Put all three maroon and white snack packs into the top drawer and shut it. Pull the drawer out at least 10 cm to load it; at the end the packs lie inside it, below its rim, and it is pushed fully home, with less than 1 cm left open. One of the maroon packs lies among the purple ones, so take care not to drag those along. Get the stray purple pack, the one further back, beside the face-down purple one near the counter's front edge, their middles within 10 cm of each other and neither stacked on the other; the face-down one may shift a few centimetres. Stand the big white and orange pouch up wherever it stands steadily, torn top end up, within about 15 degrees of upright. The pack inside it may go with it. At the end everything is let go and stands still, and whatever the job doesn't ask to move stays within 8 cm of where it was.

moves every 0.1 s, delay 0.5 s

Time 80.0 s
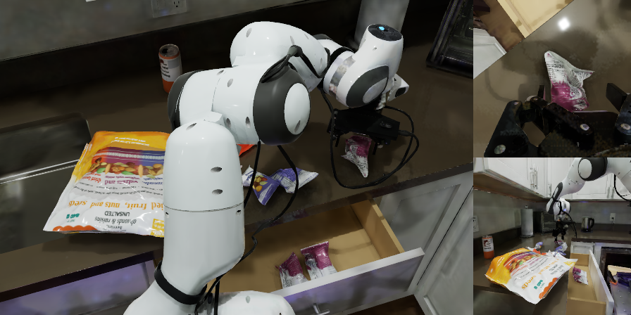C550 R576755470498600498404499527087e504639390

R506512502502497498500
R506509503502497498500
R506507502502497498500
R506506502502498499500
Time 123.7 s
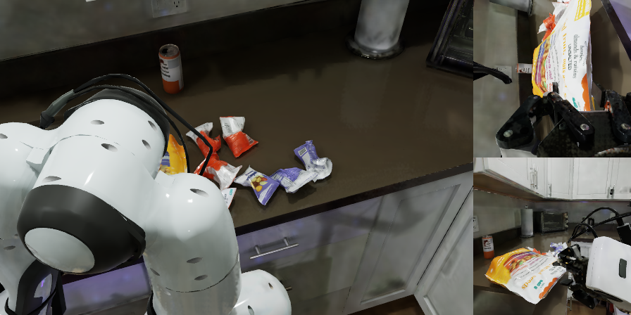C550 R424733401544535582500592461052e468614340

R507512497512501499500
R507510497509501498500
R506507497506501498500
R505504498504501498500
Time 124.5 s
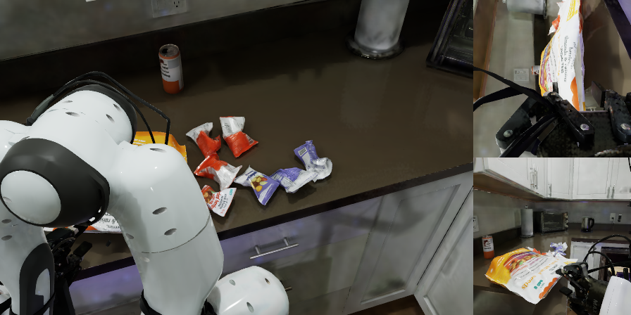C550 R426739401544519588498598480052e455624357

R504498498
R503499498
R503499498
R504500499
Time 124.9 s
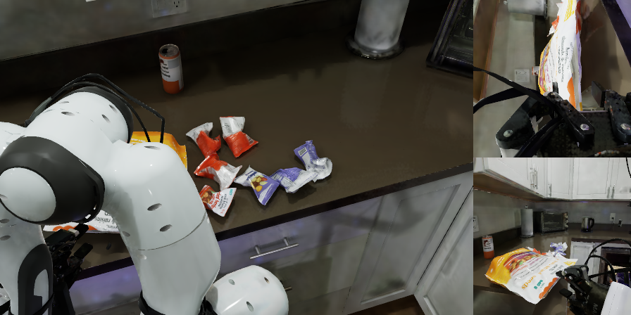C550 R426740401545518588498598481052e453626358

R503500499
R503500499
hold
hold
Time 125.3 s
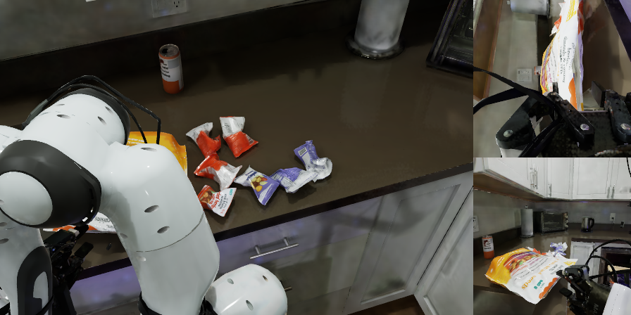C550 R426740401545516588499599483052e452626357

hold
hold
R505501508500499500534
R509503515500499500534
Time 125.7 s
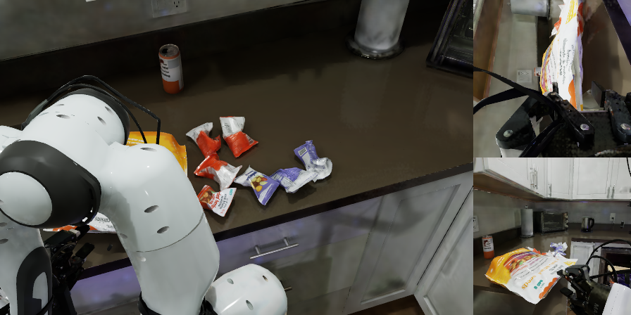C550 R427740400546516588499598483052e452626357

R512505523500499500531
R513507528499498500522
R512508529499498501512
R511508527498498501500
R508507523498498502500
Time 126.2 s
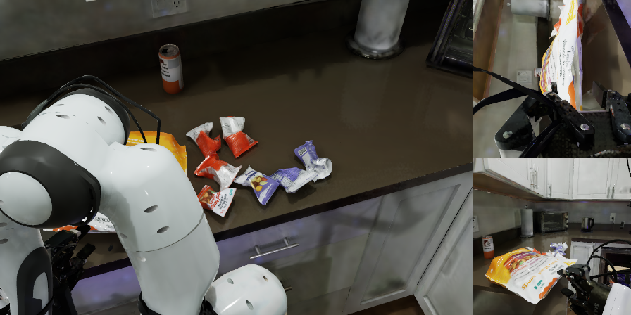C550 R428740401546515587500599483060e452626358

R504506516498497502500
R502504513498497502500
R502504512499497501500
R502503512499497501500
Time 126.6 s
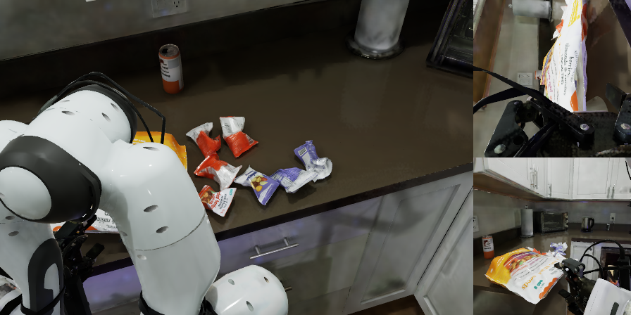C550 R432741407547514587501599484086e453626360

R503504513499497501500
R503505513498497502500
R503505513498497502500
R501504511498498502500
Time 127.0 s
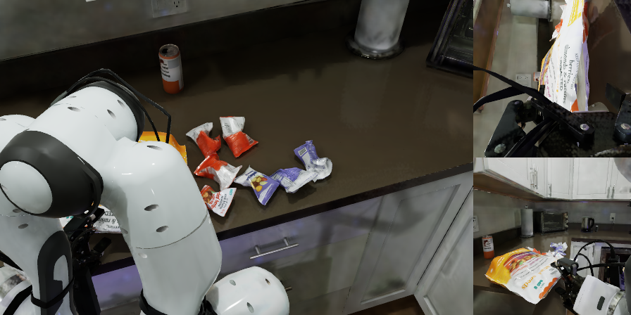C550 R435743411547514587501599484086e455627361

R500503509498498502500
R498502507498498502500
R498502506498497502500
R498502505498497501500
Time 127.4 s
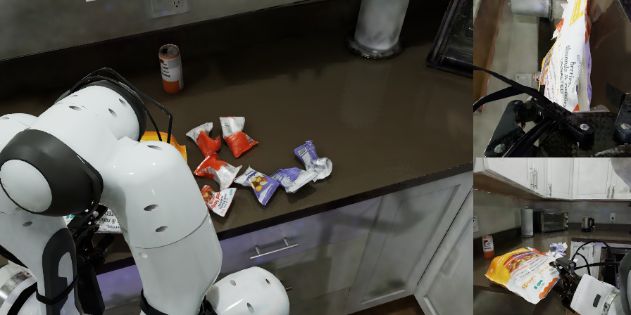C550 R436743413546514588501599484086e455627362

R498502505498498501500
R499501505
R499500503
hold
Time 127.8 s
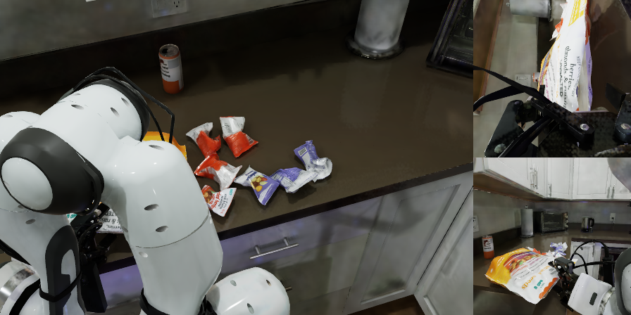C550 R437743414546514588501599484086e456627362

hold
hold
hold
hold
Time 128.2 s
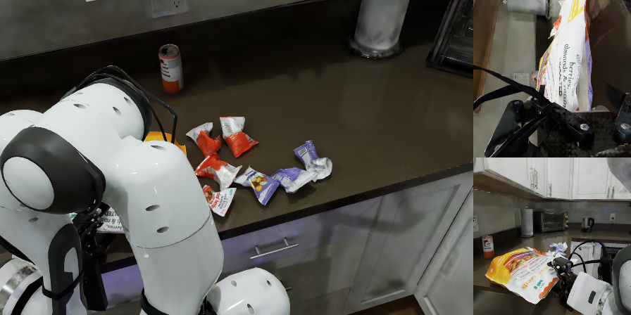C550 R436744415545516588499599483086e456626362

hold
hold
R499499500500499500460
R499499500500500500460
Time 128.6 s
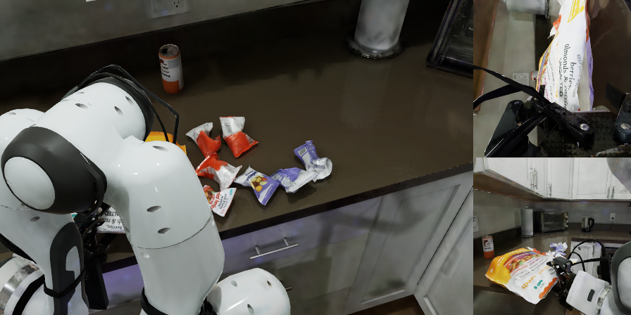C550 R436744416545516588499598482086e457626362

R500499500500500500460
R500500500500500500460
R500500500500500500460
R501500500500500500460
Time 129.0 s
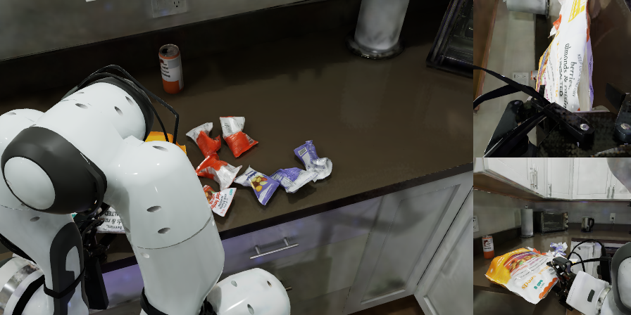C550 R436744415544516588500598482084e457626362

R501489503497500500460
R501478505493500500466
R502470507490500501474
R505462508489501501474
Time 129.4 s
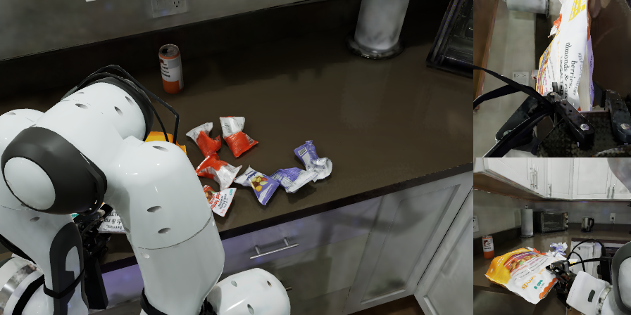C550 R436744415544516588500598482048e457625362

R509453511485499500474
R513446515482497499490
R517439519480495499490
R521435521479493499490
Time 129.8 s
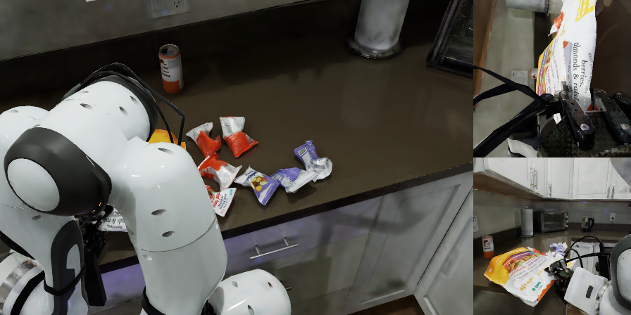C550 R435742417544519588500598478027e460622358

R522440521480491499490
R522447520482489499490
R521458518482487498490
R520467517482486497490
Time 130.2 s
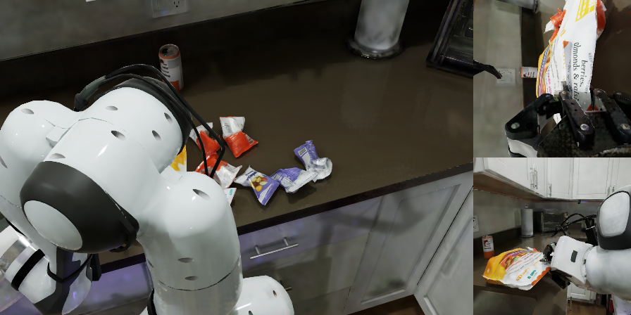C550 R435733421543536583501591459027e473613340

R519473517481485496490
R518476517481484496490
R514479517480483496490
R511481518480483495490
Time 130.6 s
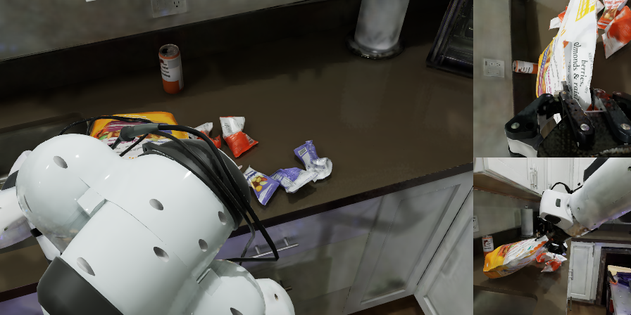C550 R440716429536553577509580441026e485610314

R504483520480483495490
R499485522480483495490
R494490521481483493490
R493495520482484490490
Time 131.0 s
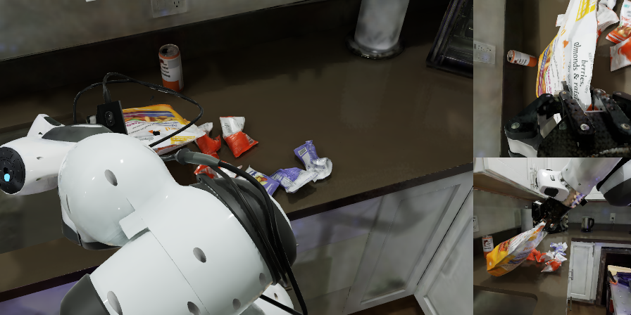C550 R447707435526566571524567429026e493611307

R491501519482484487490
R490503519482484485490
R488505519481484485490
R488505520481484485490
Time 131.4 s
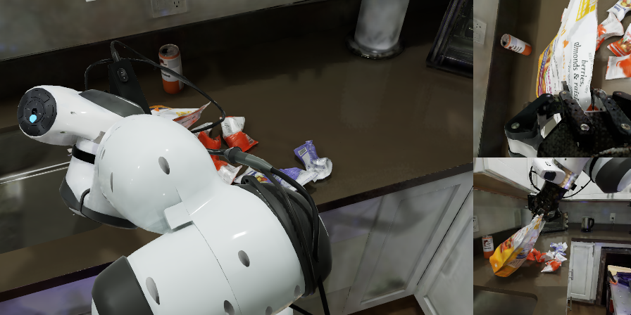C550 R449700440517576562541552425026e500611308

R487506520482486485490
R487506519484488486490
R488507516486490488490
R489508514487492490490
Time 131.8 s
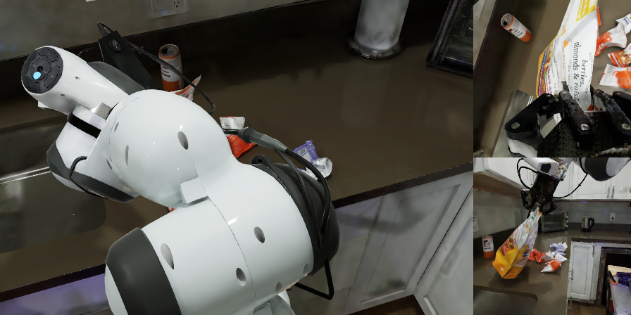C550 R448697444515582555561536429026e501610314

R490508513488493491490
R491508512488494491490
R491508511488494492490
R492508509490496493490
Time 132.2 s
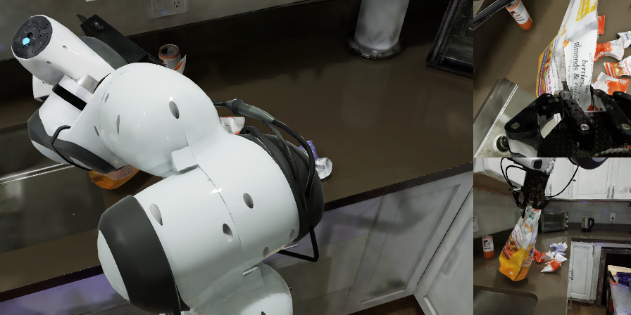C550 R445696448518587547577518438026e499609322

R494508507492499495490
R496509504494502497490
R497509502494503498490
R498509501495503498490
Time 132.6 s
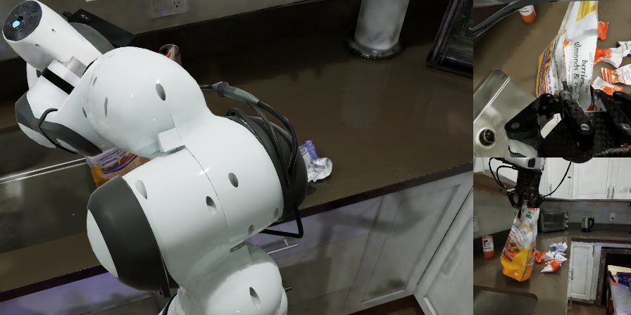C550 R443696451520588542584506446026e495608327

R498508501495503498490
R497507502496503499490
R498505502497502499490
R499503502
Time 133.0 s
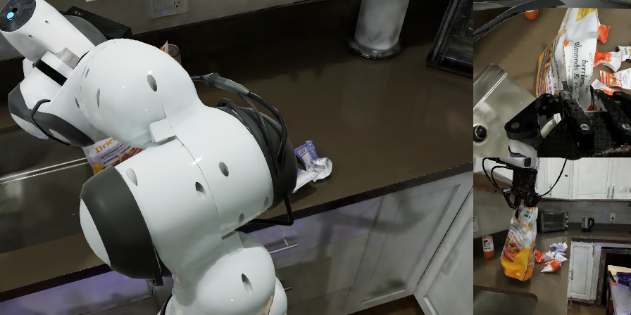C550 R442696452522589540587502450026e493608330

hold
hold
R501498498
R501498498
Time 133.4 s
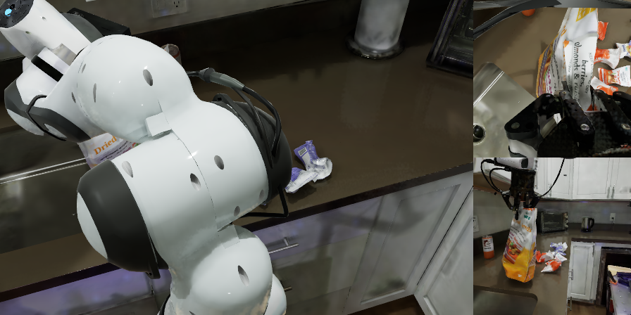C550 R441697452523590537586499448026e492608332

R501499498
R501499498
R501499498
R501499498
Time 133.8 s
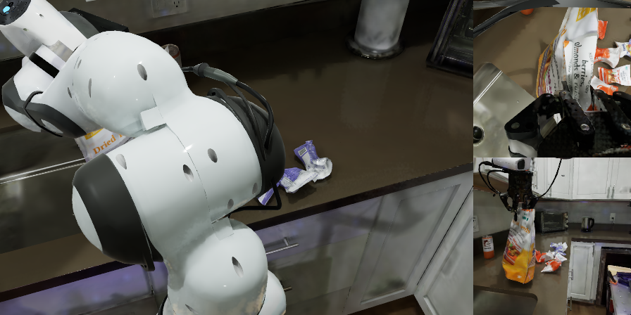C550 R441698453524590535585497448026e491608334

R501499498
R501499498
R501500498
R501501498
R501501498
R501502498
R501502498
R501501498
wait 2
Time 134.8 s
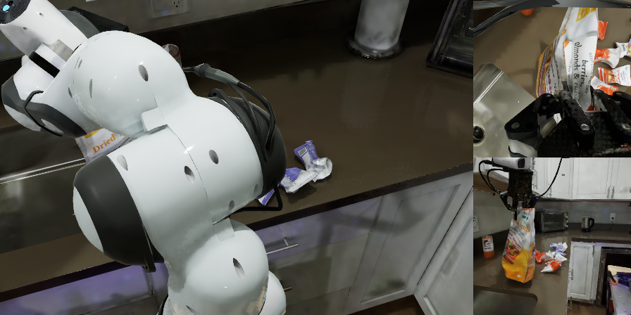C550 R441697453524590536585498448026e491608333

hold
hold
hold
hold
R497508501499500499490
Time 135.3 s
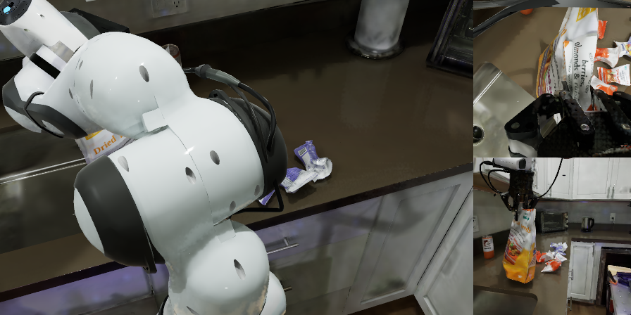C550 R441698453524590535585498448026e491608333

R496514501
R495518501498500497490
R493519502498500497490
R493516504
R493514505
R494512506
R494512507
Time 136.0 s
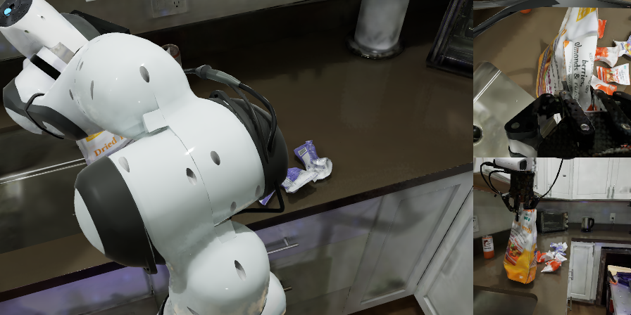C550 R442699452525591535585497448026e491608333

R493512508
R493513508
R494511507
R494508507
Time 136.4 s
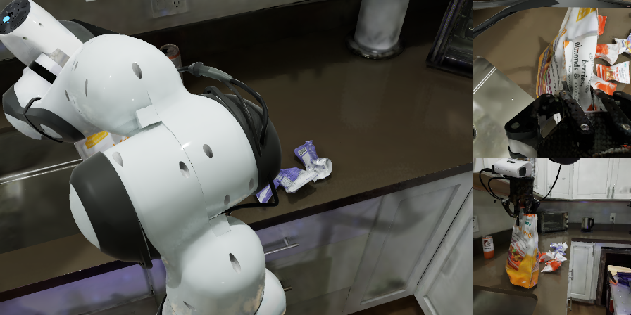C550 R441703451526591533585494448026e490609335

R495505507
R495504507
R495504507
R495504507
